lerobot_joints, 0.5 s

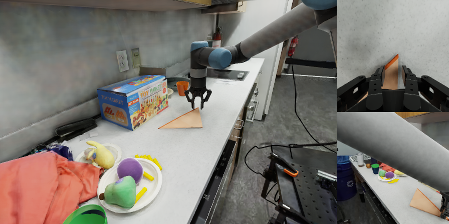R joints -222 -63 93 -120 -90 32, 559 -319 33, -1 0 -100, -96 -28 0, 31. Camera 422 457 402, 32 -83 -46, -94 -33 -5
{"j1.pos": -221.7, "j2.pos": -63.3, "j3.pos": 93.2, "j4.pos": -119.6, "j5.pos": -90.1, "j6.pos": 31.9, "grip.pos": 37}

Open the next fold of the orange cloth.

{"j1.pos": -221.7, "j2.pos": -63.3, "j3.pos": 93.2, "j4.pos": -119.6, "j5.pos": -90.1, "j6.pos": 31.8, "grip.pos": 1}
